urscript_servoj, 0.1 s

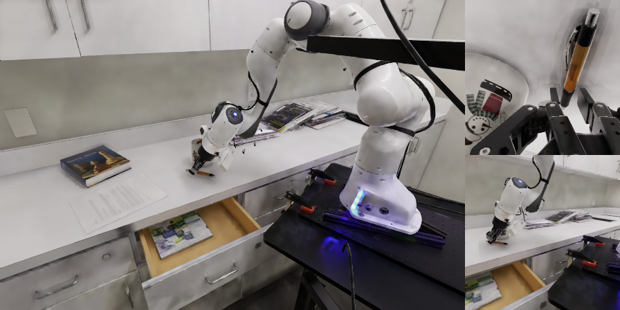R joints -16 47 25 -111 -132 164 102, 630 155 17, 57 7 -82, -33 93 -15, 28. Camera -49 747 555, 55 -69 -47, -78 -62 0
servoj([-0.2798, 0.8175, 0.4406, -1.9293, -2.2969, 2.8657, 1.7728])
rq_move(174)

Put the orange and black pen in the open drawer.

servoj([-0.2785, 0.8149, 0.4369, -1.9343, -2.2852, 2.8746, 1.7663])
rq_move(255)
